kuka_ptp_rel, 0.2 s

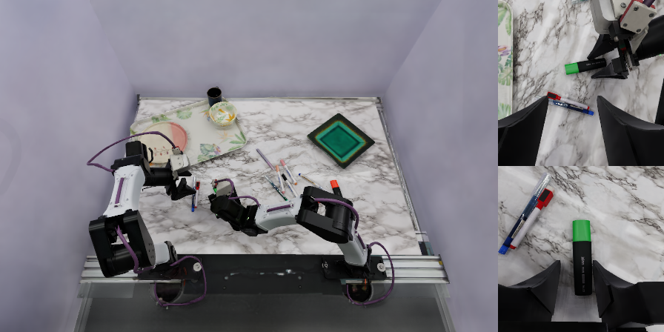R joints 72 120 66 17 36 24, 235 144 26, 75 43 -50, 49 -87 0, 45. L joints 15 76 52 -58 60 81, 251 239 142, 28 -82 -50, -94 -33 2, 65. Camera -160 54 966, 50 -1 -87, 0 -100 1

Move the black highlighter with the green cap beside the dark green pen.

R: PTP_REL {A1 0.00, A2 -0.08, A3 -0.12, A4 -0.22, A5 0.02, A6 -0.04}
R: GRIP(44.0)
L: GRIP(64.3)
